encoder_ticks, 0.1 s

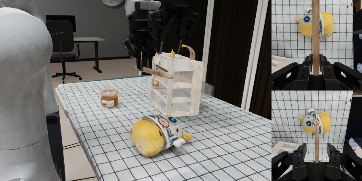R joints 23 -36 -21 -148 3 114 45, 363 -197 314, -2 26 -97, -100 -7 0, 45. L joints -2 -19 -36 -145 -24 134 20, 352 -50 242, 3 -16 -99, -100 -7 -2, 15. Camera 93 -716 372, 32 90 -29, 94 -33 1
2312,1641,1805,364,2085,3350,2562,45,2029,1836,1635,403,1776,3571,2273,15

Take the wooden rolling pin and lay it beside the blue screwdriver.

2312,1641,1805,364,2085,3350,2562,45,2029,1861,1631,413,1769,3581,2273,0
